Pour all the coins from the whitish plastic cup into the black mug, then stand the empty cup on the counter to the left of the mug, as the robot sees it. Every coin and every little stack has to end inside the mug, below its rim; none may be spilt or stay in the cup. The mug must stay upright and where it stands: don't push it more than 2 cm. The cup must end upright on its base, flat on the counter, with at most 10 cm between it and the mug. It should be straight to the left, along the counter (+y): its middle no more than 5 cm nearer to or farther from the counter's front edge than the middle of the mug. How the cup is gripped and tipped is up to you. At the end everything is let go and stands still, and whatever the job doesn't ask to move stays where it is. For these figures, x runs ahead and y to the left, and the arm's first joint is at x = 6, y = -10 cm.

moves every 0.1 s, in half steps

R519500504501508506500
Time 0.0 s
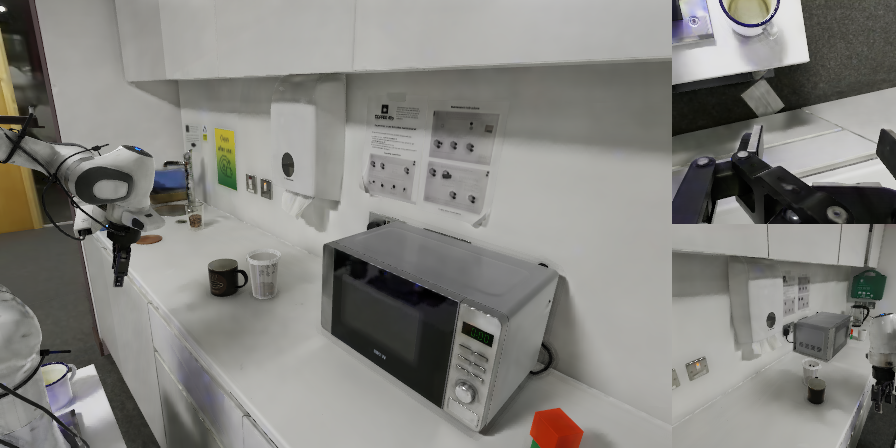C518 R363614460473596499450487585087e331519357

R540502509502516512500
R566502513504528518500
R589502518505534524500
R579502519505530524500
R582498523505530524500
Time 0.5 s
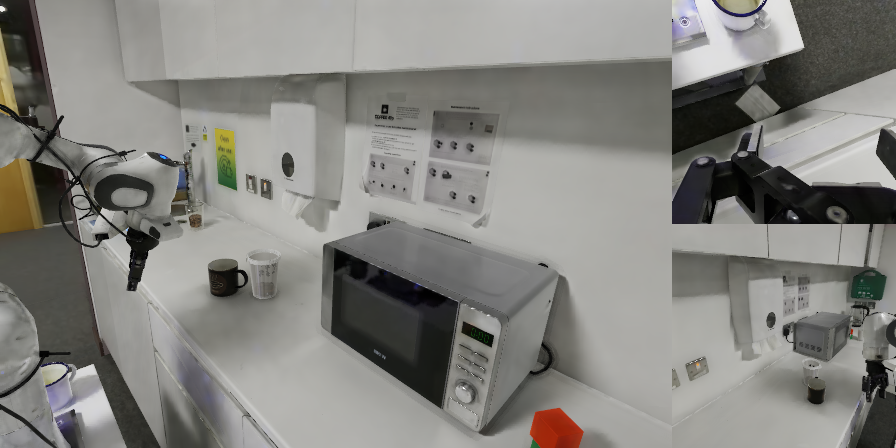C518 R374615460464593505465481592087e335516362

R585496529505530524500
R581494529507528521500
R589496528507528523500
R594496525507530525500
R592496526507528523500
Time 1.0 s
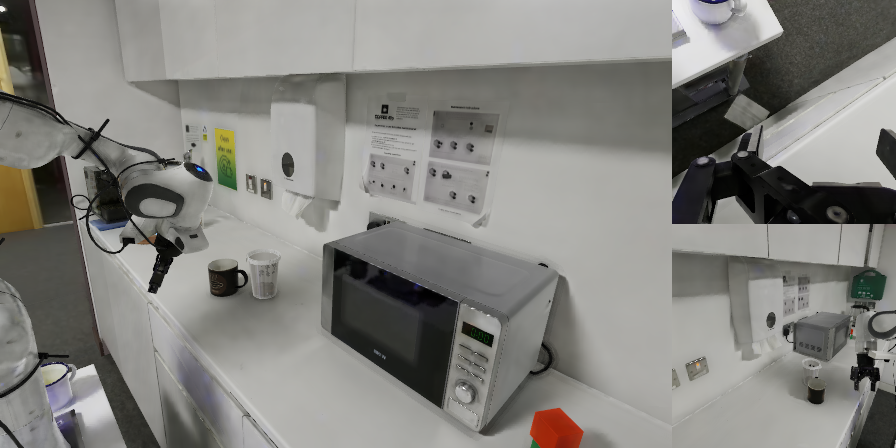C518 R388616462455588516486476596087e343513370

R596498525507528523500
R598498525507530525500
R594496523505528524500
R598496521506528525500
R598496521506528525500
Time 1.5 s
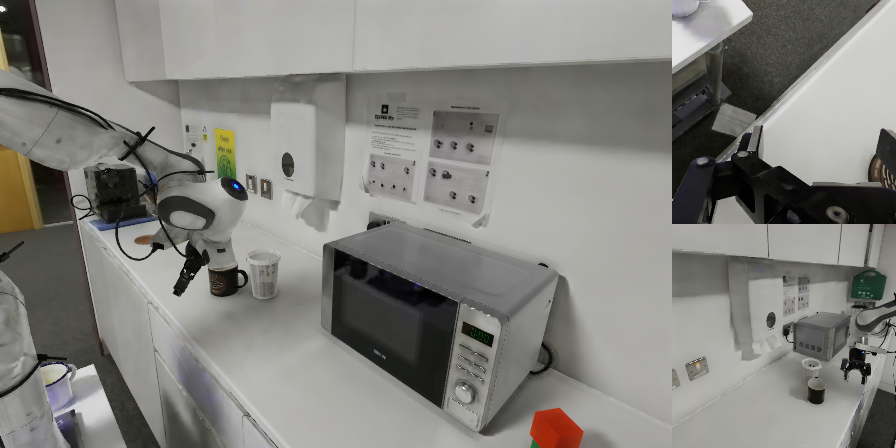C518 R405617465449582528508472596087e354511379

R592494520507526525500
R595496519508528527500
R597496519508528527500
R591494518507526525500
R595496517506528525500
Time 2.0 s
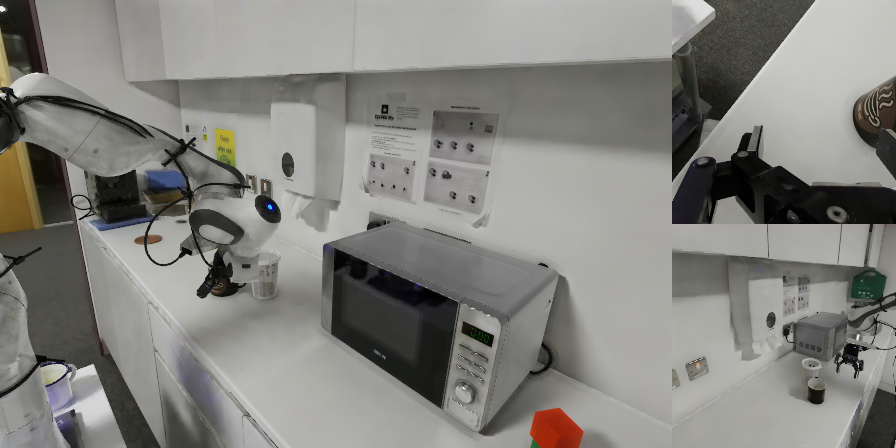C518 R421618467446574540529471591087e366512387

R598496521506530527500
R585496519506528525500
R590498520506532527500
R594498523506534529500
R577496520504528526500
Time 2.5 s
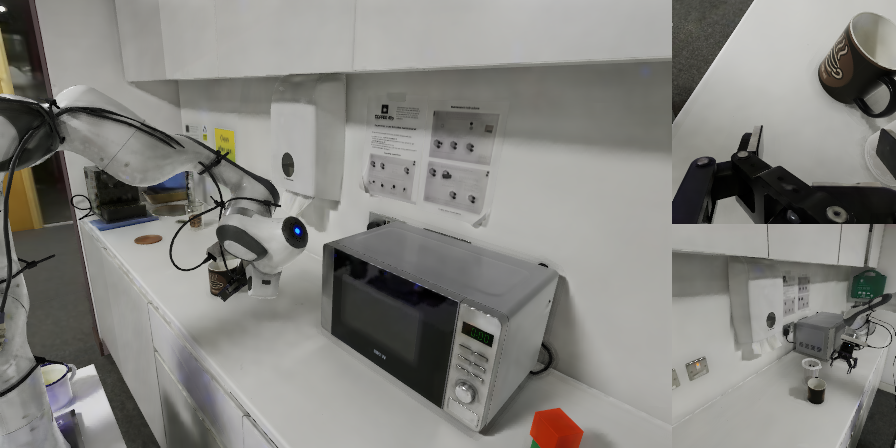C518 R436620469446565554549473583087e378515393

R582496521504530528500
R584498527504536532500
R587498531507542535500
R587502531507542535500
R564500522506530527500
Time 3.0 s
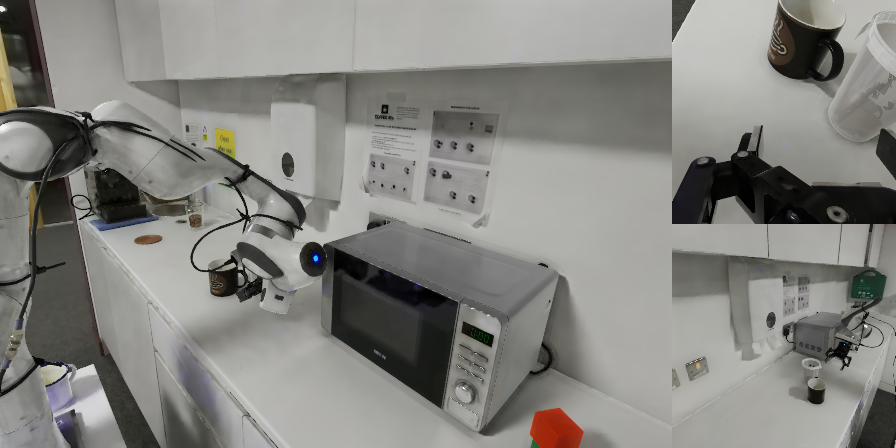C518 R449622473450554568570480568087e388519397

R556502525506530527500
R548498530506532529500
R540494527506528525500
R536496525505528524500
R532498526503528522500
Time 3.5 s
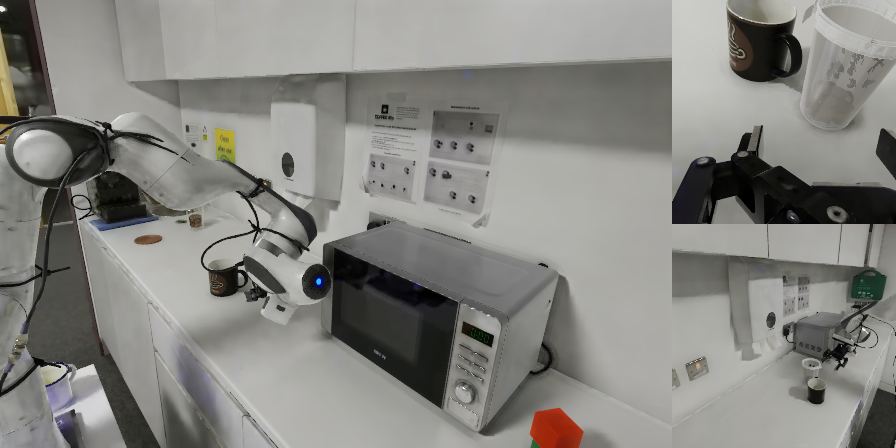C518 R455623477456546577583488555087e393522399

R528498524503528522500
R523500521502524518500
R515502518502522516500
R509504519502522516500
R505504520502522516500
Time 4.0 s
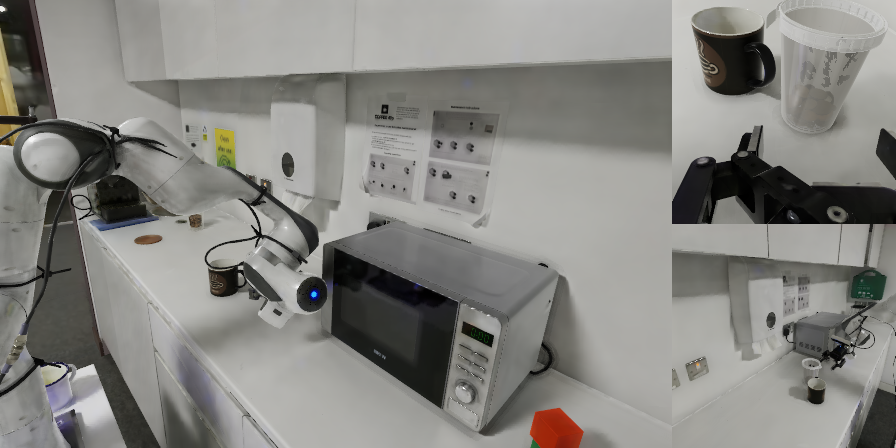C518 R458624481461540583590495544087e394523400

R503504520500520516500
R502502516500516512500
R503500510499512508500
R505496507499508506500
R505496505499506504500
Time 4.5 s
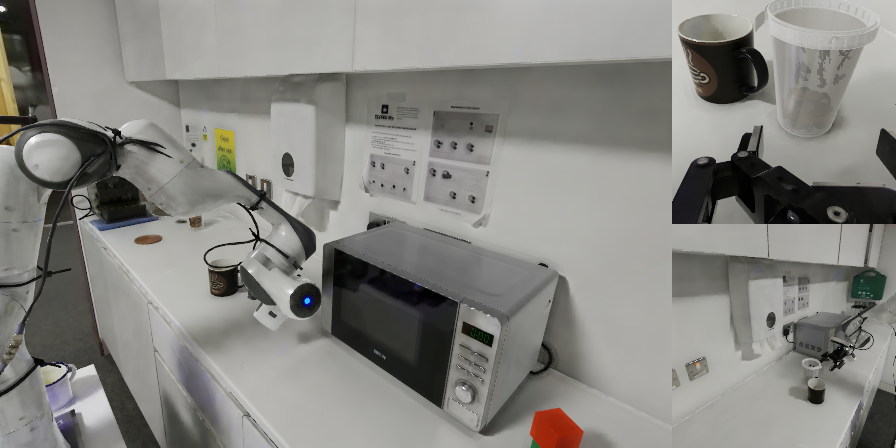C518 R458625482464538585592499539087e394523400

R505494505499506504500
R505494505499506504500
R505494503
R502494502
R500496500
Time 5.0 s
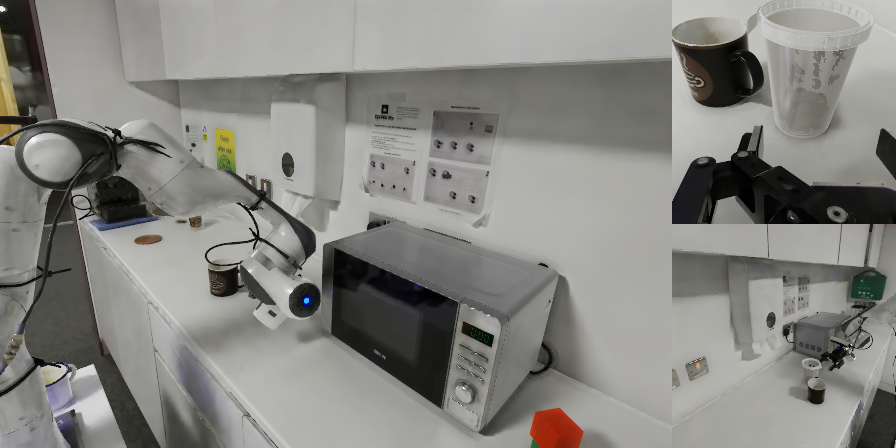C518 R458625483465538586593501537087e394523400

R500496500
R500496498
R498496498
R498496498
hold
hold
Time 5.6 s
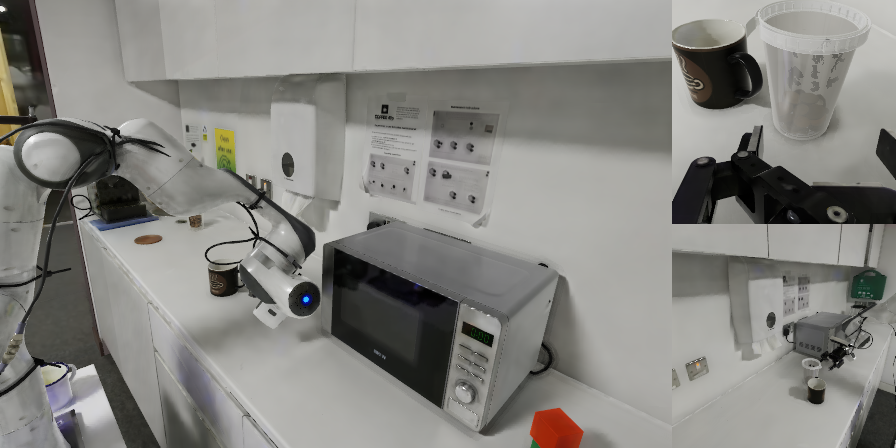C518 R459624483466538586593501537087e394523400

hold
hold
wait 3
R499506510
R497510523500498498500
R490520546500488500500
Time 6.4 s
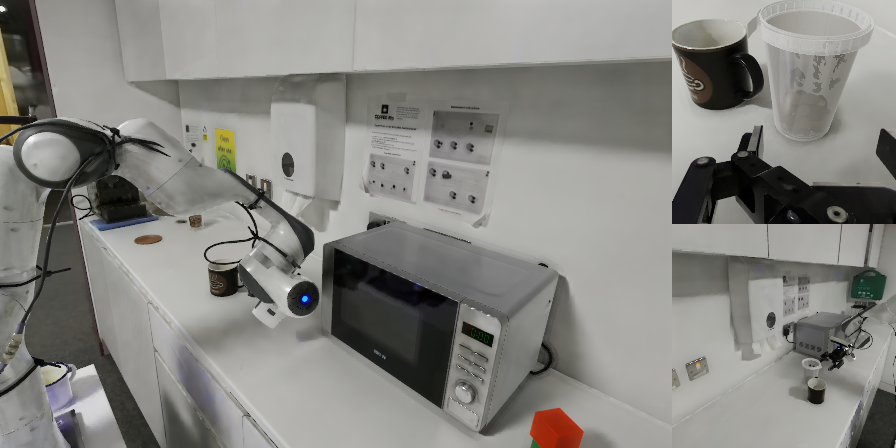C518 R457625484465538586593501537087e394523400

R485530565502480500500
R480540577500478500500
R481546581500478498500
R489542564500482498500
R493538555500488498500
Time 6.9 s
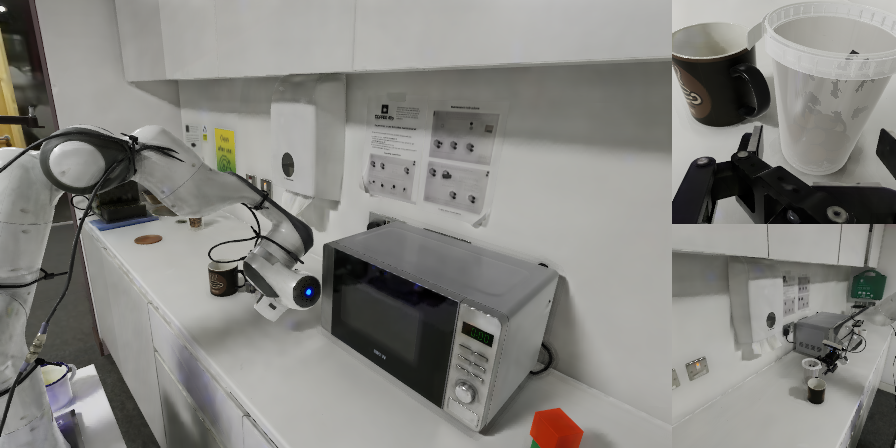C518 R451628496457537582589501546087e396526405

R496532547500492498500
R498528543
R497524541
R499522538
R501520536
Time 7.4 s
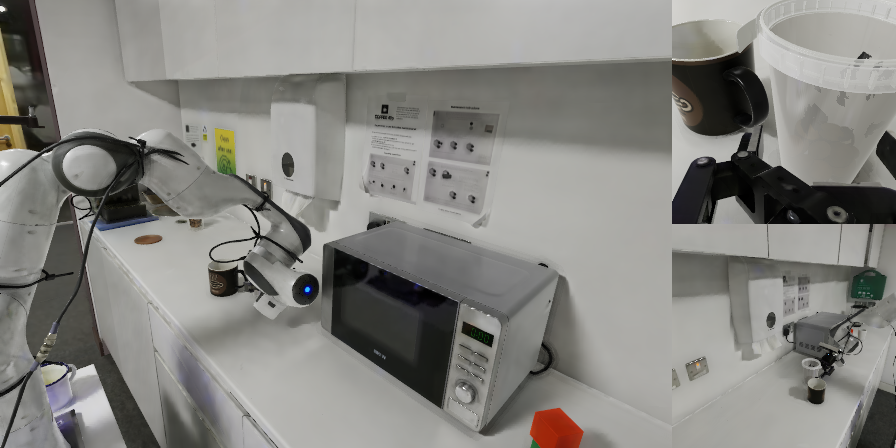C518 R449630501456538582588501547087e397527407

R502520532
R504520528
R504520528
R502520530
R502520528
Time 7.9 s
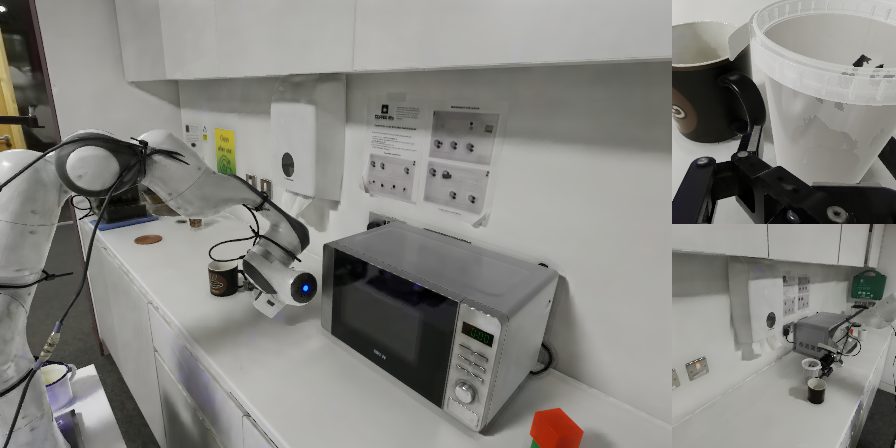C518 R448631504456538582588501547087e397527408

R504520526
R505518522
R506518517
R508518515
R508518515
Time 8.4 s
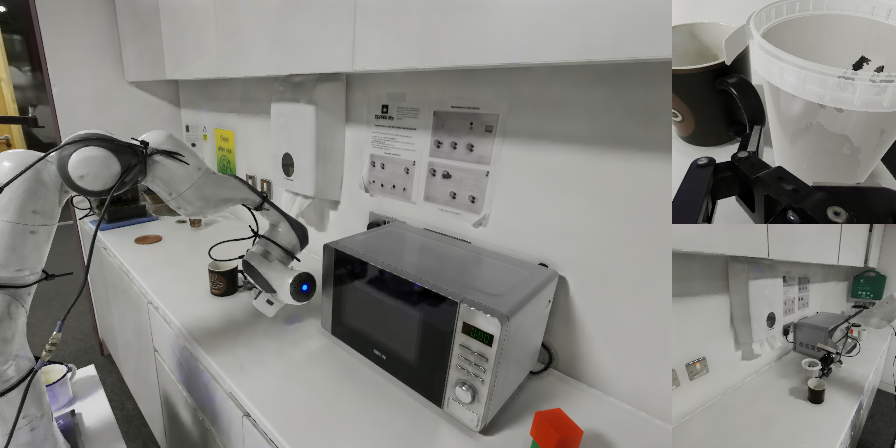C518 R447631505456538582588501547087e397528409

R508518515
R508516513
R507512509
R506506503
R506500499
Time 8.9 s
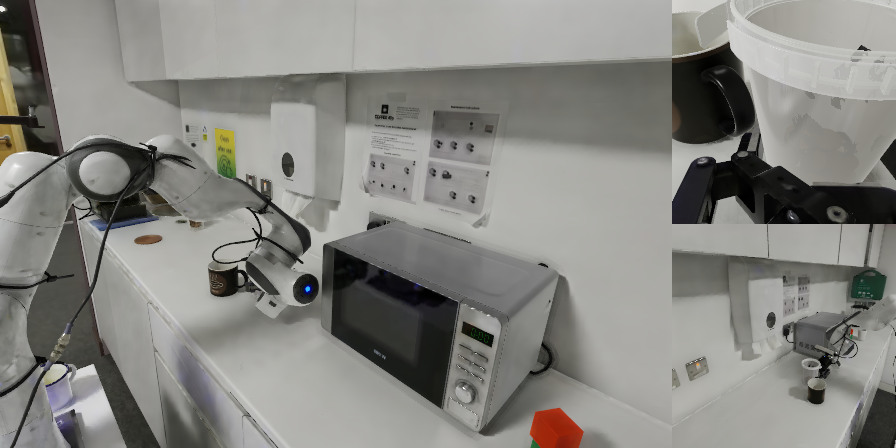C518 R448634507455538581588501548087e399530411

R504496497
R501494496
R497494496
R496494499
R496494499
R494494499
R496494499
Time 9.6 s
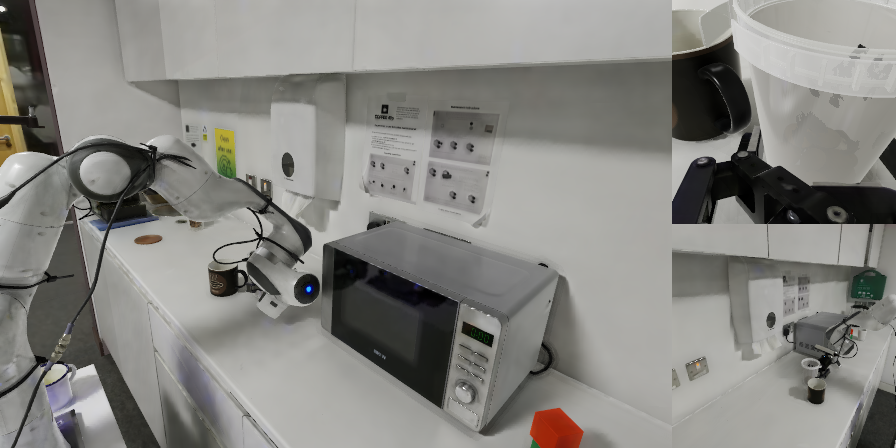C518 R449634507456538581588500548087e399530411

R496496499
R496496499
R498496498
R498498498
R498498498
R498498498
R497498496
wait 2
R497500496
R497502496
R497502496
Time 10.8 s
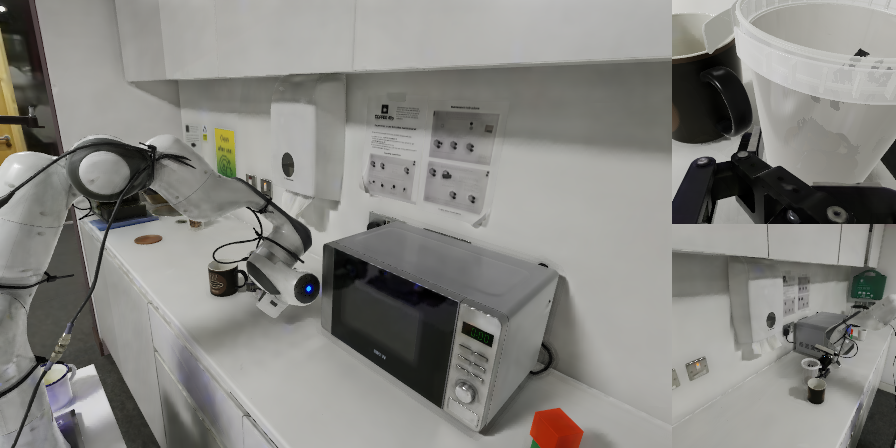C518 R449633507455537581588500548087e399530411

R497500496500500500460
R498500498500500500460
R500500498500500500460
R500500500500500500460
R500500500500500500460
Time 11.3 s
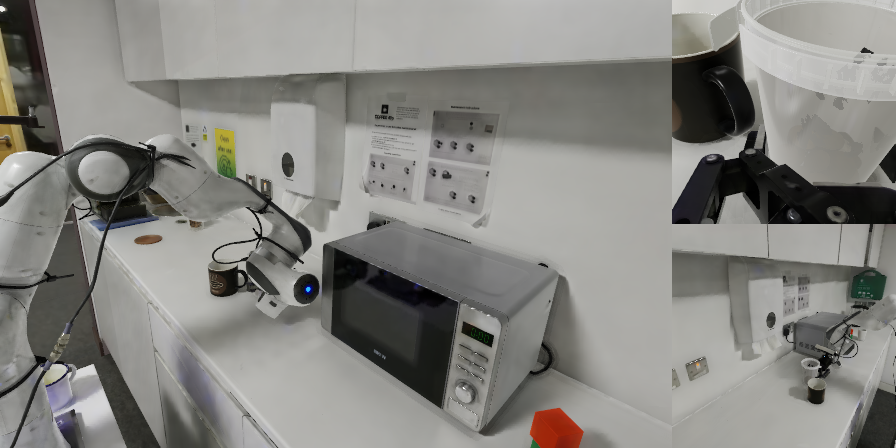C518 R448633506455537581588501548080e398529411

R500500500500500500460
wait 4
R500484500
R500468500500502500490
R503434506506506487490
R507406509511510476490
R510398515517514463490
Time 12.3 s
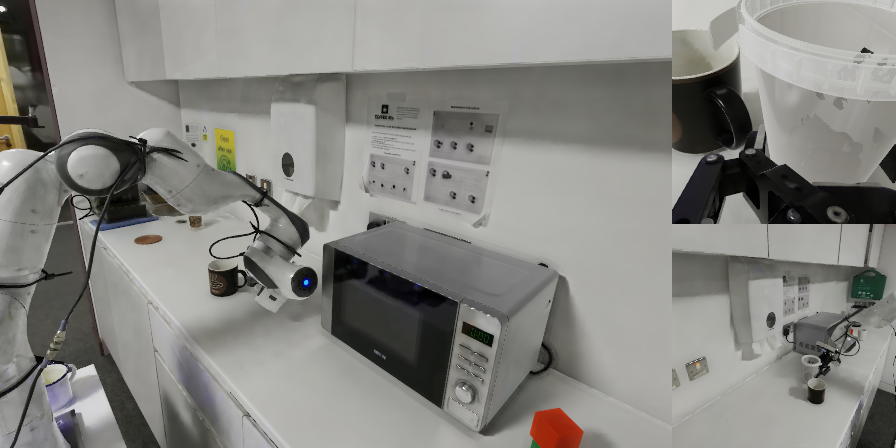C518 R450626507459537583588493546080e395527409

R507404519520514455490
R503424524522514451490
R504442526521514449490
R506458529521514449490
R510466529521514447490
